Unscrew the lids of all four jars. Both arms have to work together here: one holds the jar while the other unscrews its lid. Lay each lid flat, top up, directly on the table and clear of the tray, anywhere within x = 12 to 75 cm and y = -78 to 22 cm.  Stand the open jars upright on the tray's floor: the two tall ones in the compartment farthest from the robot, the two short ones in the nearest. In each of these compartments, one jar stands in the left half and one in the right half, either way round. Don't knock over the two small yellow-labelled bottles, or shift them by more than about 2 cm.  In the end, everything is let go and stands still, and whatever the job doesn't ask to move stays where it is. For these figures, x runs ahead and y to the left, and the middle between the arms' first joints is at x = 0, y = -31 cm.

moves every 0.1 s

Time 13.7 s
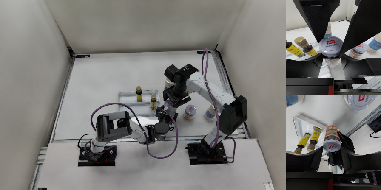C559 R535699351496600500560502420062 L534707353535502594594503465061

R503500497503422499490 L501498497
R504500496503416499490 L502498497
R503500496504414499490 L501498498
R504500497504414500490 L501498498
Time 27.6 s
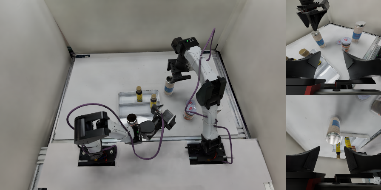C559 R540694396497600506514506401086 L533697343568500573572515433085

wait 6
R500507501499500500500
R500512500498500499500
R500514500497500499500
R500518500496500498500
R500521500495500498500
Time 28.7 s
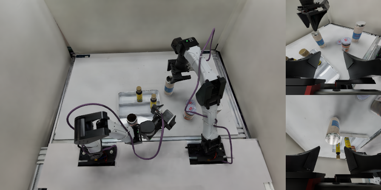C559 R540695396497600505514505401086 L533697343568500573572515433085

R500521500495500498500
R500520499496500498500
R500519499497500498500
R500519499497500498500
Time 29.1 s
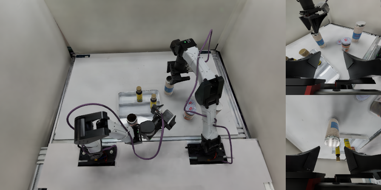C559 R540699396499600502514502401086 L533697343568500573572515433085

R500516500
R501513500
R501512500
R501512499
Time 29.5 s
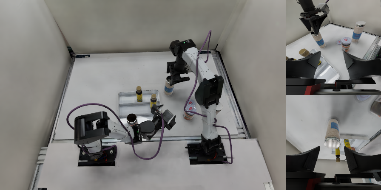C559 R540700396499600502514502401086 L533697343568500573572515433085

R501510499
R501510499
R501507500
R500504501
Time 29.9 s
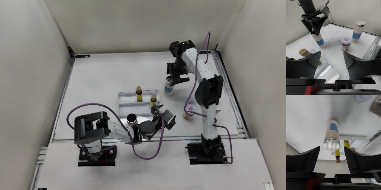C559 R540702396500600500514500401086 L533697343568500573572515433085

R500503500
R501502500
hold
hold
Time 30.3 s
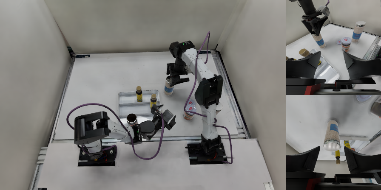C559 R540703396500600500514500401086 L533697343568500573572515433085

hold
R500499500500500500460
R500499500500500500460
R500499500500500500460
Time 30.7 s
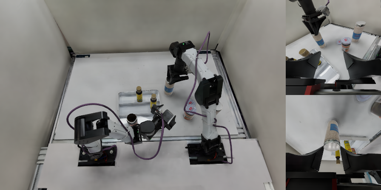C559 R540703396500600500514500401058 L533697343568500573572515433085

R500499500500500500460
R500499500500500500460
R500499500500500500460
R501493498501500501490
R502487496503500502490
R504482492507500504490
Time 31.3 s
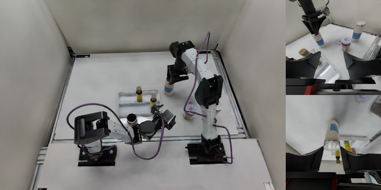C559 R540703396500600500514500401058 L533697343568500573572515433085

R506477486510500505490
R509473480516500508490
R510469478521500510490
R508466480524500512490
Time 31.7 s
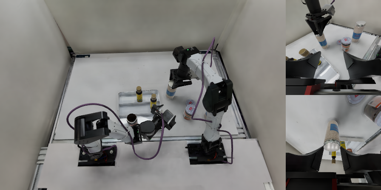C559 R544701386498600506514506401058 L533697343568500573572515433085

R504464484524500512490
R499465483519501511490
R496469477513501510490
R495473474508502508490
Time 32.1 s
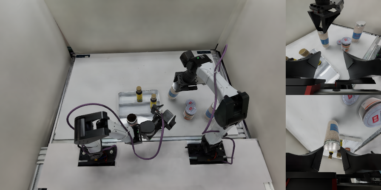C559 R547696378494598518511519402058 L533697343568500573572515433085

R493475467503502507490
R491476460500502507490
R492478454497503506490
R494481449495503506490
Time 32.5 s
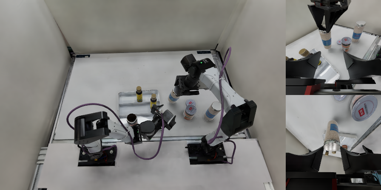C559 R547691368493598517509517402058 L533697343568500573572515433085

R494482447493504506490
R495486461495503506490
R495488468495503506490 L503502504
R495490474496503506490 L507504509
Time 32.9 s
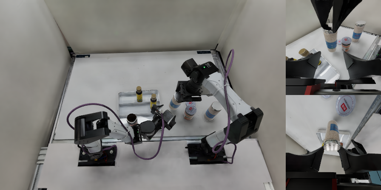C559 R547688357493599511507512401058 L533698343568501573572516433085

R494492481498502505490 L515505517
R494492485499501506490 L520500522
R495492490500500506490 L521492519501501496500
R495492493501500506490 L519489515501502496500
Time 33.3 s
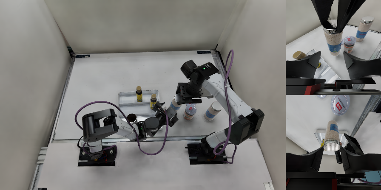C559 R547688354493599509505510401058 L537702350566503575573517434085

R495493493501500506490 L518489511501502496500
R495493493501500506490 L517489511501502496500
R495493494501500505490 L513491509501502497500
R496494497501500504490 L511493508501502498500
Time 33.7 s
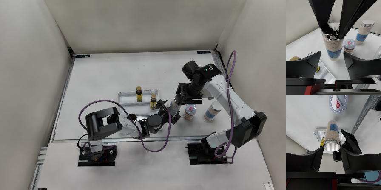C559 R546687353490599510505510401058 L540701353567502574573516434085

R497498500 L510492507501502498500
R498500501 L512492508
L510493506
R499501502 L510494507
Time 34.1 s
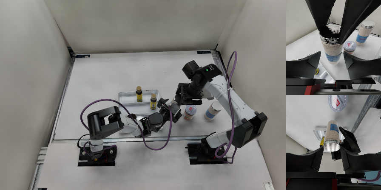C559 R546686352488599510505510401058 L542701354567501574573516434085

R500501502 L509494507
R500501502 L508494506
L506493504
L505493502
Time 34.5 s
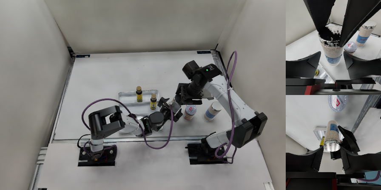C559 R546686352488599510505510401058 L543701356567501574573516434085

L505493502
L505493502
L505493502
L504494502
L502497501
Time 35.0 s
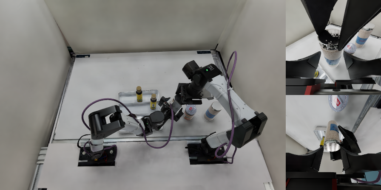C559 R545686352488599510505511401058 L544699356568500573573515433085

hold
hold
hold
L500499500500500499460
